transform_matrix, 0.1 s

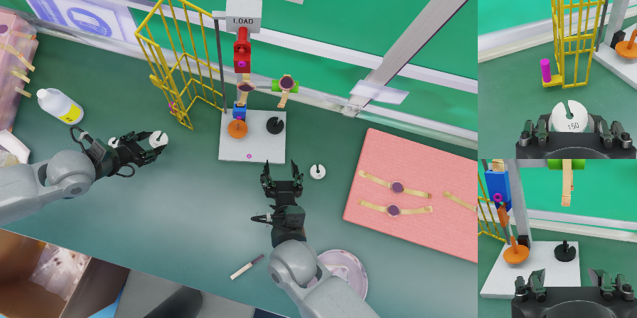R 523 -184 114, 80 25 -55, 29 -96 -1, 64. L 499 168 70, 63 -30 -72, -43 -90 0, 54. Camera 295 -137 997, 23 7 -97, 28 -96 0
right matrix: 0.525 0.294 0.799 0.523 0.151 -0.956 0.253 -0.184 0.838 -0.012 -0.546 0.114; gripper: 0.064
left matrix: 0.643 -0.434 0.631 0.499 -0.313 -0.901 -0.300 0.168 0.699 -0.005 -0.715 0.070; gripper: 0.054

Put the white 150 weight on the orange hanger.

right matrix: 0.549 0.282 0.787 0.524 0.163 -0.960 0.230 -0.214 0.820 0.002 -0.573 0.106; gripper: 0.065
left matrix: 0.634 -0.435 0.639 0.495 -0.304 -0.900 -0.311 0.139 0.711 0.003 -0.703 0.077; gripper: 0.013
